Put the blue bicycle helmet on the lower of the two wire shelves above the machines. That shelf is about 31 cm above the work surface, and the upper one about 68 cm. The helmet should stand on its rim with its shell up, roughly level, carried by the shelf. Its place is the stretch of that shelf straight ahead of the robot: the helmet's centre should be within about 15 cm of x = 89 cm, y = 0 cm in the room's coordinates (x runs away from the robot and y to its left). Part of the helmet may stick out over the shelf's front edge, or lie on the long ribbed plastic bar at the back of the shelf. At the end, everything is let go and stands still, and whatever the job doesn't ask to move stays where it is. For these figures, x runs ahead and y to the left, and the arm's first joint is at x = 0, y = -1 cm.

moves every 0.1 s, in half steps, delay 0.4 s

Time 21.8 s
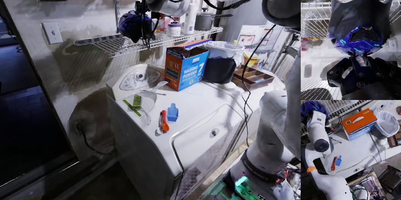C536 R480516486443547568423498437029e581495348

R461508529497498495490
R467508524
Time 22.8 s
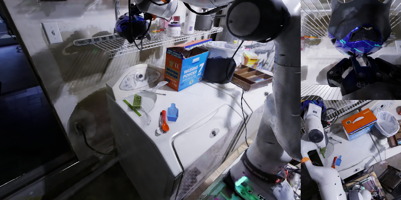C536 R473520496446549568422500438029e569502355

R481508504
R481510504
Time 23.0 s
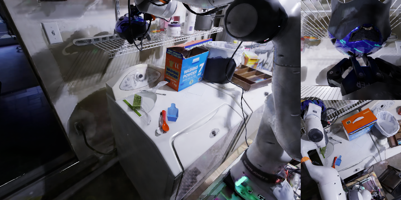C536 R473521496446549568422501438029e568503356

R483510505
R487508503
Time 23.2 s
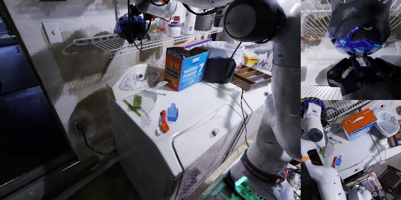C536 R473521496446549568422501437029e568503356

R491506502
R498506502
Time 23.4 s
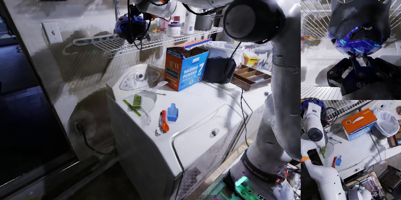C536 R472521496446550568422501437029e568503356

R500506500
R502506498
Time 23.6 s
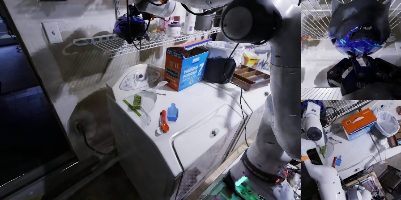C536 R471521496446550567422500437029e567504357

R502506498
R502506498
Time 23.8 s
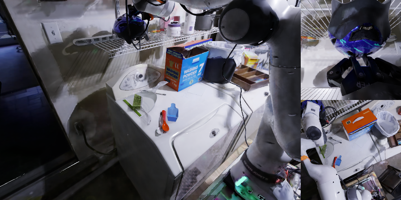C536 R470521497446551567423500437029e566504357

R502506498
R502506498
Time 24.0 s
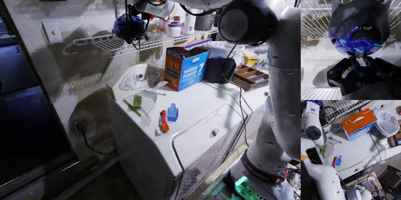C536 R470521497446551567423500437029e566505357

R502506498
R502506498
R502506498
R505502495500500500514
R507500493500500500508
R510492490502500502508
R511482486
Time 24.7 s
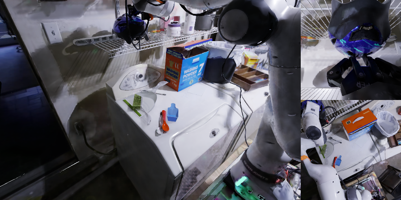C536 R470521497446551567423500437029e566505357

R514472482505500505500
R517464479509498506500
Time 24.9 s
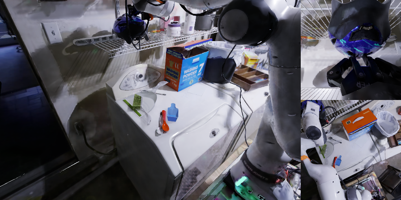C536 R470521497446551567423500437032e566505357

R530464461509498506500
R542470443509498506500
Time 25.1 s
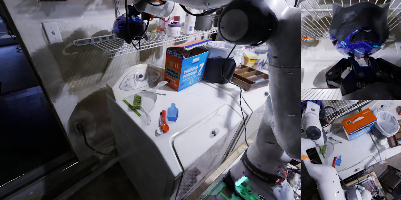C536 R470522497446551567422500437037e566505357

R557478422507498504540
R568482406507498504540
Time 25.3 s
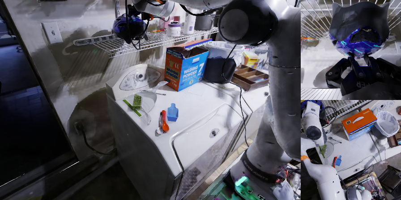C536 R470521497446550567422500437037e566504357

R573488403505496505540
R576494397503496505539
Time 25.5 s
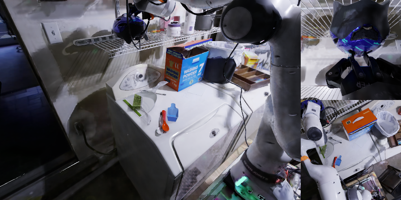C536 R471519497445549568422499437037e567504357

R573498401503494507530
R568502406501494506522
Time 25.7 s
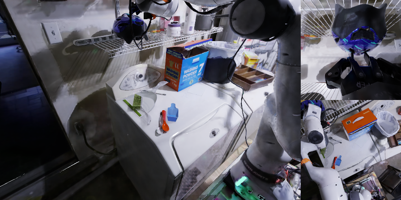C536 R474517493445547569422501438044e572500353

R556504414500492508513
R538502432501492506500
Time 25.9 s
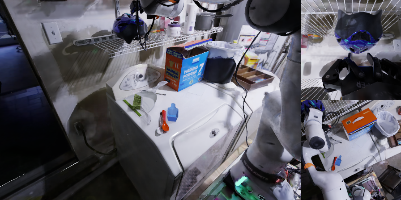C536 R478516488446545571421502438062e578497350

R527500438501492506500
R519496445503494507500
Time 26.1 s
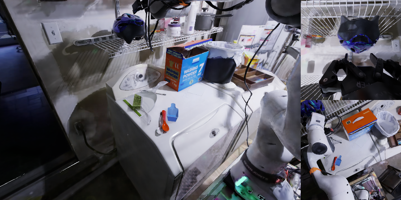C536 R483515483446545572421502439080e586494347

R518494451505494507500
R519494455505494505500
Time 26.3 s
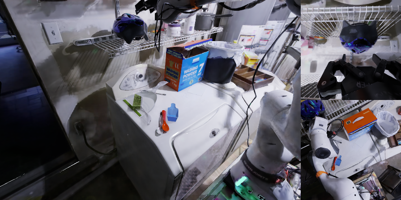C536 R488516479446544571421502439088e593492346

R519494459503494505500
R516494460503494505500
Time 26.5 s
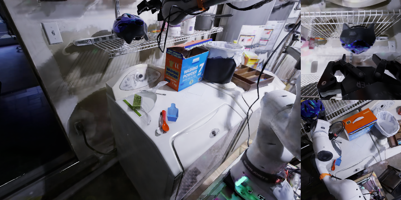C536 R489516476445545571421501438088e597491345

R516492462503494505500
R514492462505494505500
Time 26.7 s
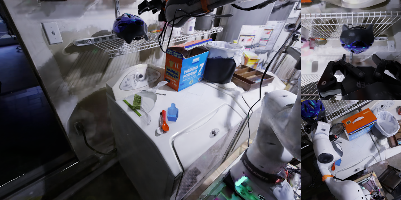C536 R491516474445544571421501439088e600491344

R511492466505494503500
R508494471504494503500
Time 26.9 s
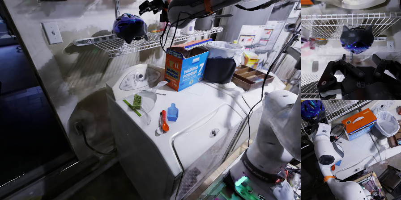C536 R492516473445544571421500438088e602491343

R505494475504496503500
R502494478504496503500
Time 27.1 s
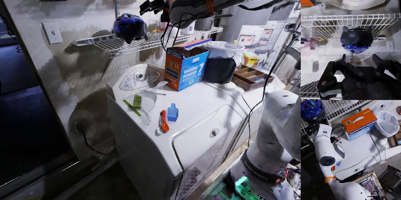C536 R493516472445544571421500438088e603491343

R500496480504496503500
R500496480504494503500
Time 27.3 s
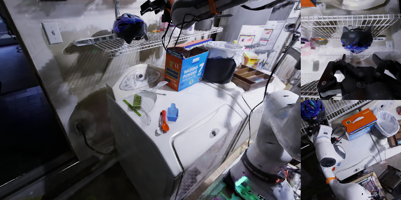C536 R493516471444543571421500438088e604490342

R502496482504496503500
R503496486
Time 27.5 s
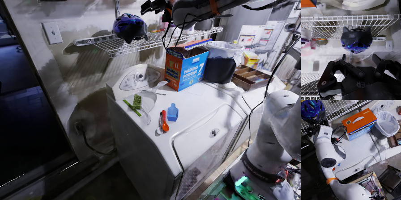C536 R494516471444543571421500438088e605490342

R502498492
hold
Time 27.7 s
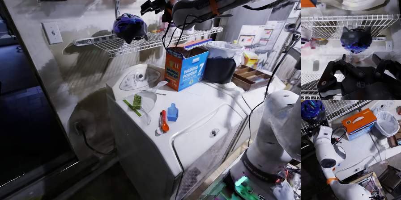C536 R494516470444543571421500438088e605490342

hold
hold
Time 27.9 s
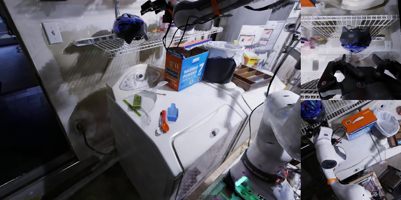C536 R494515469443542571422500437088e606490341

R499500504
R499500504
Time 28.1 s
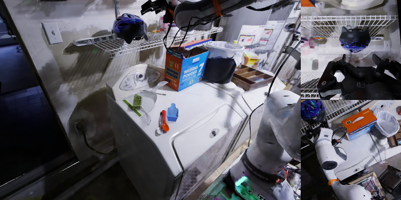C536 R494515468442541571423500437088e607490341

R499500504
R497500504
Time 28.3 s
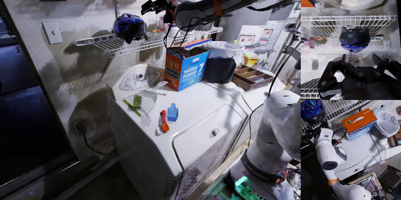C536 R494515467442541571423500437088e607490341

R497500504
R497500504
R497500504
R497500504
R497500504
R497500504
R499498504
R499498504
R499496504
R500496502
R500496502
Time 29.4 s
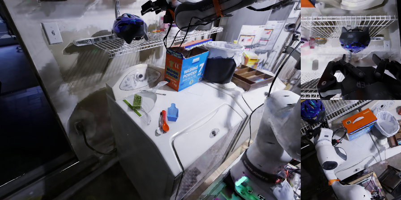C536 R494515468442541571423500437088e607490341

R500496502
hold
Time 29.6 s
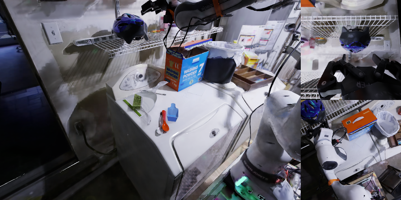C536 R494515468442541571422500437088e607490341

done
